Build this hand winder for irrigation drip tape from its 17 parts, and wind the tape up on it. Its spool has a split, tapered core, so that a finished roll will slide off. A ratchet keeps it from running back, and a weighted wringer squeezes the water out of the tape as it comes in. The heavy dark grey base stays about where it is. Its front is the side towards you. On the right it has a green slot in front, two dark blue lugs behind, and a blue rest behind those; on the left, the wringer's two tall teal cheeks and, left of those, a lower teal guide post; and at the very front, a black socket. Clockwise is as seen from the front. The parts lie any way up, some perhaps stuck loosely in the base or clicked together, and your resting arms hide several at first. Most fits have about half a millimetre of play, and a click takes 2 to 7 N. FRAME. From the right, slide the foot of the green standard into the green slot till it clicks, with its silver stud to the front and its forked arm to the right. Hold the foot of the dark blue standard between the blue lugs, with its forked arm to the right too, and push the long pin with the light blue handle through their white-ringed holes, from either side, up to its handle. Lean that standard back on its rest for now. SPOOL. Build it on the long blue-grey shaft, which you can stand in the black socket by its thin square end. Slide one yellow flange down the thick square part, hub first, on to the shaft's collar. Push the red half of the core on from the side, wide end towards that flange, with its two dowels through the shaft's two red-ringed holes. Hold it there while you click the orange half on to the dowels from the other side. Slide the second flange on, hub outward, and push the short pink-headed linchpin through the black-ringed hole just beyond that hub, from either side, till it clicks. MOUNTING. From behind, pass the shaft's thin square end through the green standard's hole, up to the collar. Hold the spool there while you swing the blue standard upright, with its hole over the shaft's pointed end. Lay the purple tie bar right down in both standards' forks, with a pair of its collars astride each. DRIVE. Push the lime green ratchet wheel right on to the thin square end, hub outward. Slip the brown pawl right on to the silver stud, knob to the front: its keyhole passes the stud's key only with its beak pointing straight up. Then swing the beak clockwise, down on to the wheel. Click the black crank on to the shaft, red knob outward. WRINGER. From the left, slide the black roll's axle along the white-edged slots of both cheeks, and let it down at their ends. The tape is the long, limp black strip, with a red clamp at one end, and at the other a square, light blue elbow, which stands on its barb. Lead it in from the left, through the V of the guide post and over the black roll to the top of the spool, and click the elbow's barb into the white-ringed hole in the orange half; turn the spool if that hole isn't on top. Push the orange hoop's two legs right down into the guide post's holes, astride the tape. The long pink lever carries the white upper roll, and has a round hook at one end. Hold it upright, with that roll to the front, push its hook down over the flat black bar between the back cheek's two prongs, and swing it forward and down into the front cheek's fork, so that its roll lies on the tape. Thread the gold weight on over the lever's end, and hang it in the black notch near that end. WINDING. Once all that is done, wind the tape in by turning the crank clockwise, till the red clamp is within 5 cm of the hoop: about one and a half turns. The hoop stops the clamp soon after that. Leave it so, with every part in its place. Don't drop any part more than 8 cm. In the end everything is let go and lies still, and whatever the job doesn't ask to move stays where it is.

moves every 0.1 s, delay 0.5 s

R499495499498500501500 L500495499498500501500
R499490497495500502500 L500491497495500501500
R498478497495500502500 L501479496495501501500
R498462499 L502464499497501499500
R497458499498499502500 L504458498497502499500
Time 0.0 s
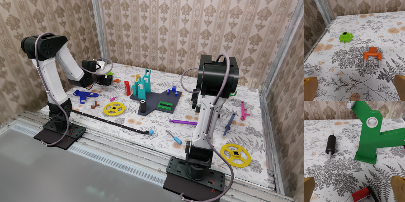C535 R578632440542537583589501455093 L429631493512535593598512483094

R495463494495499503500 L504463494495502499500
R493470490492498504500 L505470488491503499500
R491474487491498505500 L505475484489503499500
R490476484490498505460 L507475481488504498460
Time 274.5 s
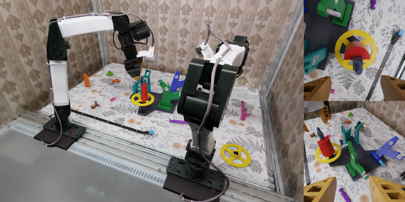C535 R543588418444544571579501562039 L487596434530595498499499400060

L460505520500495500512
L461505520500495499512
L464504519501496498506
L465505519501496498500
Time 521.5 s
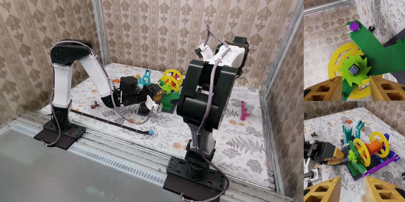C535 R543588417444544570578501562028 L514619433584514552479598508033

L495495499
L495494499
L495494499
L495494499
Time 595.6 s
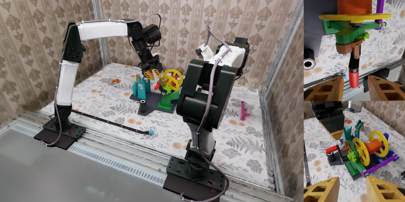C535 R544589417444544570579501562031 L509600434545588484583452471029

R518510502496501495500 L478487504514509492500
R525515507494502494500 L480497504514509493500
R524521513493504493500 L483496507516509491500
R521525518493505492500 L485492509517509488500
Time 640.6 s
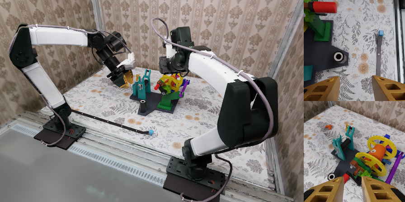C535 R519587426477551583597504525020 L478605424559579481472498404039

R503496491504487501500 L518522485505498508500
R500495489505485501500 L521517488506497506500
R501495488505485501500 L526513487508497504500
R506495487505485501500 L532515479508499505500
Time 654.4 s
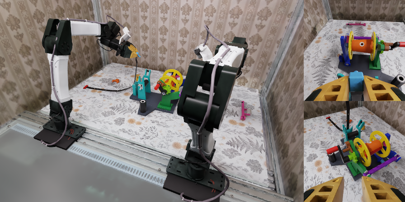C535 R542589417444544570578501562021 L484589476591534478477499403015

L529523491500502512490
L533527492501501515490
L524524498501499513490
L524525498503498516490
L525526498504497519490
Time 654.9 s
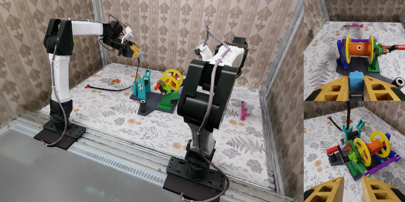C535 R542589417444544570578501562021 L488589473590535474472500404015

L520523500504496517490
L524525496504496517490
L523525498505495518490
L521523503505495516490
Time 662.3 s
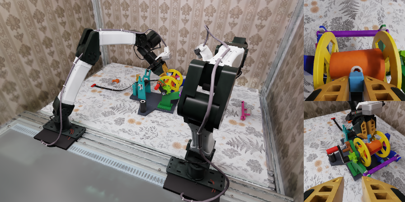C535 R542589417444544570578501562021 L522610461568568472466496406015

L494498505505498505490
L494498505505498505490
L493499507505498504490
L492499508505498504490
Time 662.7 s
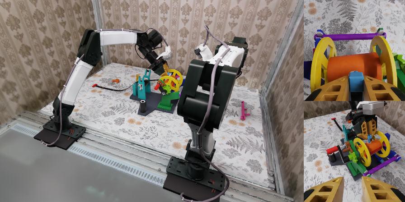C535 R542589417444544570578501562021 L523609459567568471465495407015

L492500509505497504490
L492500509505497504490
L492500509505497504490
L492500509505497504490
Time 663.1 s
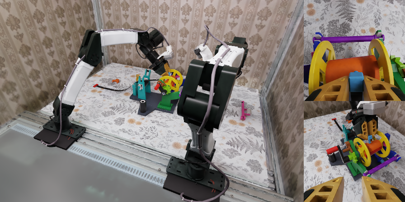C535 R542589417444544570578501562021 L524609458566569471464495407015

L492499508505498504490
L494498506504498503490
L495497505503499501490
L497498503
L498497502
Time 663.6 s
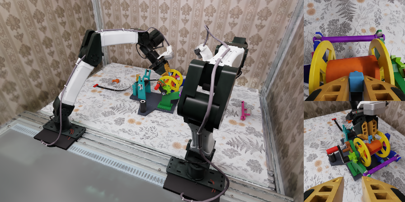C535 R542589417444544570578501562021 L524609458566570471464496407015

L499497500
L499496500
L499496499
L499497499
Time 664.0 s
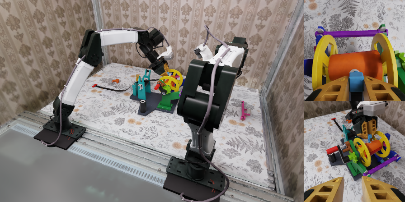C535 R542589417444544570578501562021 L522609460564573475466498406015

L500497499
L500497499
L500497499
L500497499
L500497499
L500497499
L500497499
L500497499
L500497499
L500497499
L501495498
L503493498500500498490
L504491498500500497490
L505489499500500496490
L505489499500500496490
L505492500499499496490
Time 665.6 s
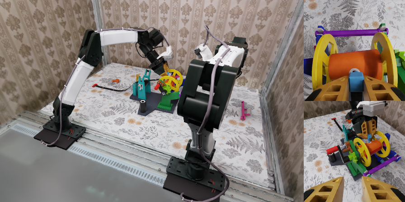C535 R542589417444544570578501562021 L522609460564573475465498406015

L505494500499499496490
L505495500499499495490
L505496500499500495490
L506496501498500495490
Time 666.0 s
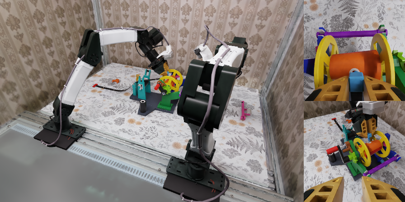C535 R542589417444544570578501562021 L522608460564573475465499406015

L506497501498499495490
L505498500498499495490
L504499500498499496490
L504498501498499496490
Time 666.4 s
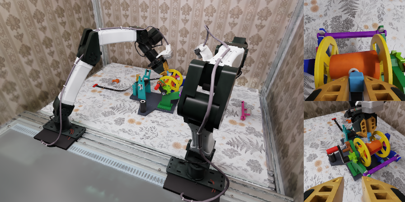C535 R542589417444544570578501562021 L522607459565572476465500406015

L503498501499500496490
L501501502498499498490
L500503503
L499505505
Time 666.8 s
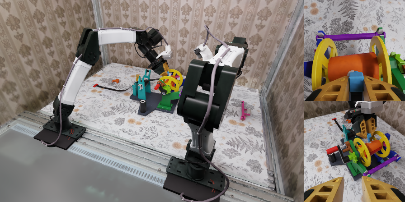C535 R542589417444544570578501562021 L522608459567570475465500406015

L499506505498498500490
L499503506
L500502505
L500502505
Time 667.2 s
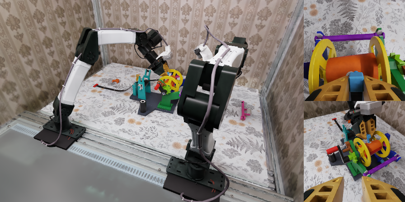C535 R542589417444544570578501562021 L522608458568569474464500407015

L500502505
L500502505
L500502505
L500502504
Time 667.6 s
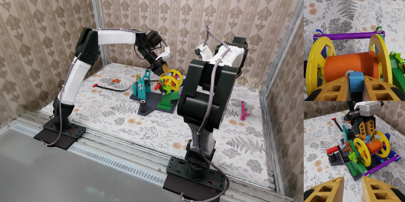C535 R542589417444544570578501562021 L522610458568569473464499407015

L501502503
L502502501
L502502500
L501502499
L501502500
L501502500
L501502500
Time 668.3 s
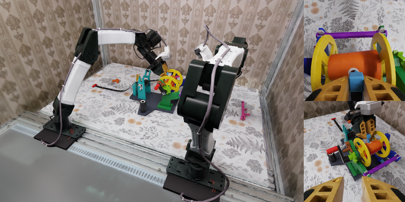C535 R542589417444544570578501562021 L522609459568569474466499406015

L501502500
L501502500
L501502500
L501502500
L501502500
L501502500
L501502500
L501502500
L501502500
L501502500
hold
L499501501
L498501502500501501490
L497500503
L496500505501501500490
L494501503
L494501503
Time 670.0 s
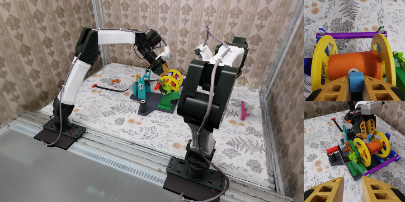C535 R542589417444544570578501562021 L522609459568568474466498406015

L495502503
L495502502
L495502502
L496502501
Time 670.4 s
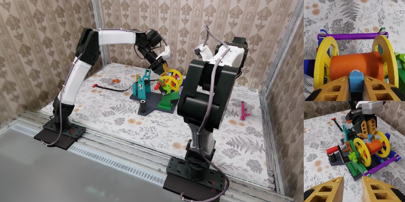C535 R542589417444544570578501562021 L522609460569568474466498406015

L497501501
hold
hold
hold
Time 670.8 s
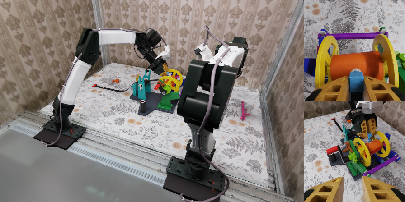C535 R542589417444544570578501562021 L522609460569568474466498406015

hold
hold
L503500501501499501490
L505500500502499501490
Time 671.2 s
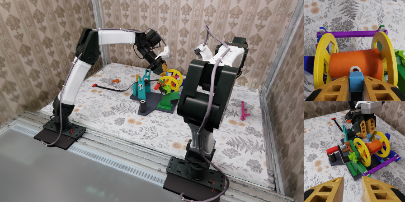C535 R542589417444544570578501562021 L521609460568568473465498406015

L506501500
L506502500503499501490
L506499499503499501490
L507496499504500500490
L507495500504499499490
L505498501503499500490
L504501502503499500490
L503503503502499501490
L502505503
L503505501
L503505501
L503505501
L503505501
L503505501
L503505501
L503505501
L502505502
L502504502
L502502502
L502501501
L502500501
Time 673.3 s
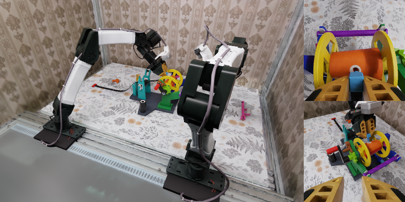C535 R542589417444544570578501562021 L521610461568569474466498406015

L502500501
L502499501
L502499501
L502499500
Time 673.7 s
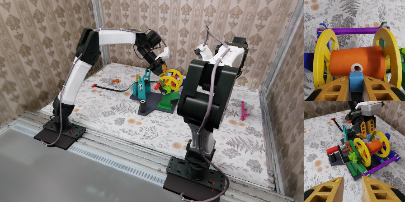C535 R542589417444544570578501562021 L521611461567570475466498406015

L502499500
L502498500
L502498500
L502498500
L502498500
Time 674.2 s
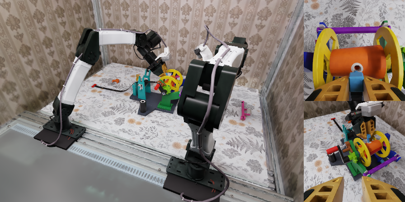C535 R542589417444544570578501562021 L521611461567570475467498406015

L502498500
L502498500
L502498500
L502498500
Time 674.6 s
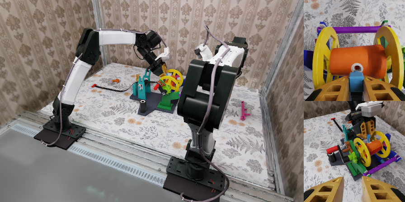C535 R542589417444544570578501562021 L521611461567570475467498406015

L500495500
L499493499
L498490498
L498490498
L498487499
L498484500501501497490
L499483500501501496490
L499482500501501496490
L499481499501502495490
L500481499500502494490
L500481498500503493490
L500484497500503493490
L499488496500503494490
L498490497499502495490
L497487498500502496490
L497485498500501496490
L497484498500501496490
L497484498500501497490
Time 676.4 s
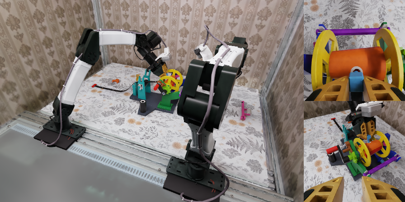C535 R542589417444544570578501562021 L521612461568569474466498406015

L496484499501501497490
L496484499501501497490
L496484499501501497490
L496485498
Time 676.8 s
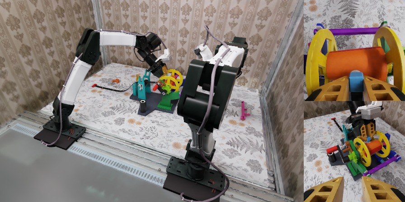C535 R542589417444544570578501562021 L522613460568568473465497406015

L496485498
L496487499
L498492499
L498498499
L499502500
L499503499
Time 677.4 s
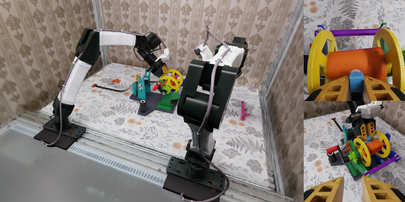C535 R542589417444544570578501562021 L522612460569567473465498406015

L499503500
L500502500
L500502500
L500502500
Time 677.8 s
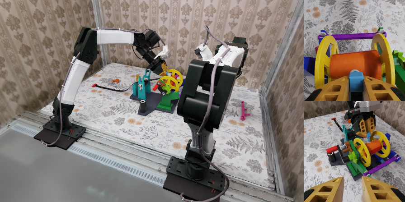C535 R542589417444544570578501562021 L521609460570566473465499406015

L500502500
L500502501
L500502501
L500502500
L500502501
L500502501
L500502501
hold
L500499500499500499490
L500496500499500498490
L501493500499500496490
L501493500499500496490
L500493500499500495490
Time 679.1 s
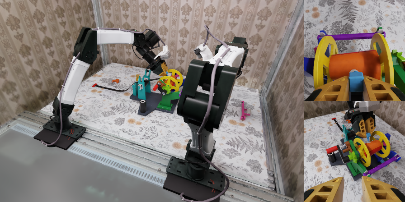C535 R542589417444544570578501562021 L521609460570565472464499407015

L500494500499500495490
L500494501499500494490
L499492502499499494490
L499491503499499494490
L499491503499498494490
L499491503499498494490
L499492504499498494490
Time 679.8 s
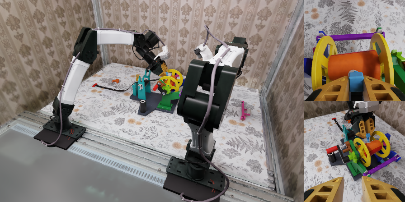C535 R542589417444544570578501562021 L521609460571564471463499407015

L500491504499498493490
L500491504498498493490
L500490504499498493490
L501489504498498493490
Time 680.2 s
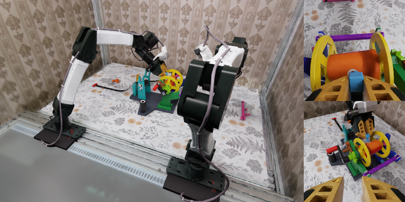C535 R542589417444544570578501562021 L521610460573562470463499407015

L501491504499497494490
L501493505499497495490
L501496505499497496490
L501497506498497496490
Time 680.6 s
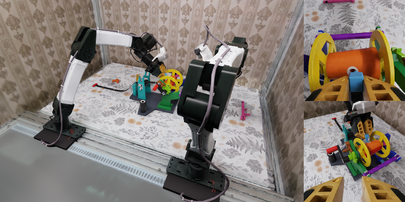C535 R542589417444544570578501562021 L520611460574560469462499407015

L502497505498497497490
L504498504499497497490
L505499503499497497490
L506501503499497497490
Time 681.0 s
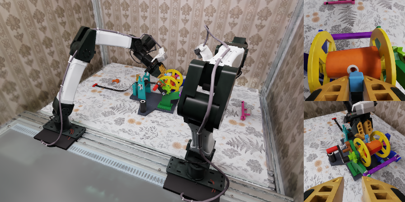C535 R542589417444544570578501562021 L520612460575558469463499407015

L507503501499497498490
L508506500
L508508499
L509510498
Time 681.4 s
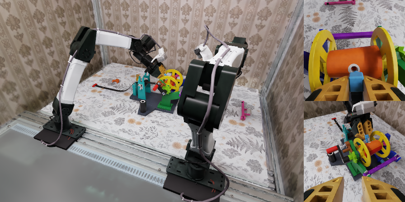C535 R542589417444544570578501562021 L520612461576557469463499407015

L509512497499499500490
L508514497
L508515497499499502490
L508518496
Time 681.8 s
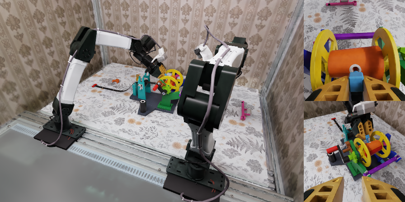C535 R542589417444544570578501562021 L520613461577556470464498407015

L507520496498499503490
L507522496498499503490
L507524496498499504490
L507526495498499505490
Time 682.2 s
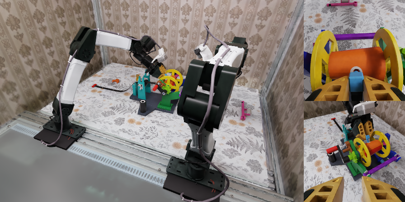C535 R542589417444544570578501562021 L520613461578556470465499406015

L507528494497499505490
L507530493497499505490
L506532493496499506490
L506533493496499506490
L506534492496499507490
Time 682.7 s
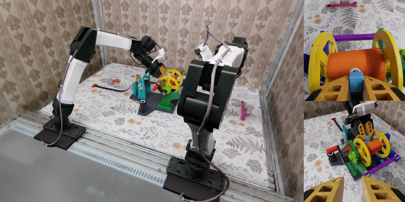C535 R542589417444544570578501562021 L521613461578555470464499407015

L505535492496499507490
L505537491496499508490
L505539490495499508490
L505541489495499509490
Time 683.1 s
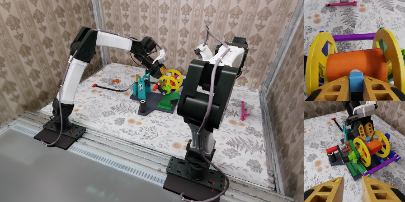C535 R542589417444544570578501562021 L521614460577556470464499407015

L504543489495499509490
L504545488495499510490
L504547487494499511490
L504549486494499511490
L503551485494499512490
L503551484494500512490
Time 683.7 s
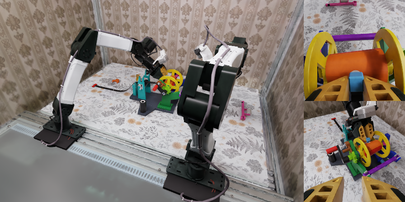C535 R542589417444544570578501562021 L522614460577556470464500407015

L503552483494500512490
L503552483494500512490
L502552483494500512490
L500500500500500500490
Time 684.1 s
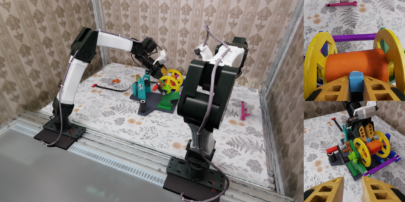C535 R542589417444544570578501562021 L522615460578555470464500407015

hold
L501502499
L502502496
L502505495
L502508493499501502490
L502510492498501502490
L502513492498501503490
L502516492498501504490
L501516492498501504490
L501518491497501504490
L502519491497501505490
L502521490497501505490
L502522489497501505490
L502524489497501506490
L502526488497502506490
L502527487496502506490
L503529487496502507490
L503530486496502507490
L503532485496502508490
L503533484496502508490
L503535484496502508490
L503536483495502508490
L503536482495502509490
L503536482495502509490
L503536482495502509490
L503536482495502509490
L503536482495502509490
L503536482495502509490
L503536482495502509490
L503536482495502509490
L503536482495502509490
L503521485497503505490
L503505487498503501490
L502502490499502501490
L502500494499501500490
L502500494
L502501493
L502500493
L502500493
L502500493
L502500493
L502500494
L502500494
L501501494
L501500494
L501501494
L501501495
L501501495
L501501495
L501500495
L501501495
L501501496
L501501496
L501501496499501501514
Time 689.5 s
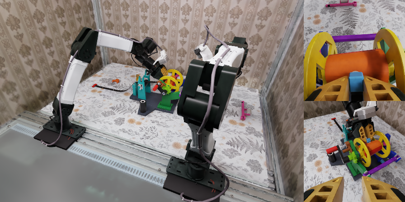C535 R542589417444544570578501562021 L523615460578555470464500407015

L501501496499501501507
L501501496499501501505
L498504495496500503500
L498505496495499503500
L497506497495499504500
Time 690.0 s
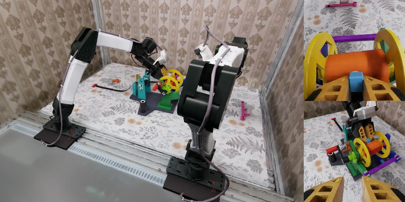C535 R542589417444544570578501562021 L523615460578555470464501407015

L496507498495499504500
L496507498495499504500
L496506498495499504500
L496506498495499504500
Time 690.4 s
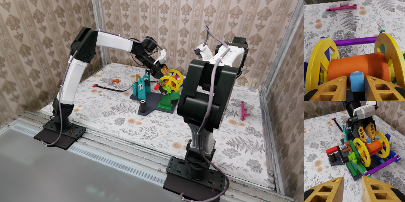C535 R542589417444544570578501562021 L524613459579554470462505408022

L497506498495499504500
L497505498496499503500
L497505498496499503500
L498505499496499503500
L498505499497499503500
L498505499497500502500
L499504500
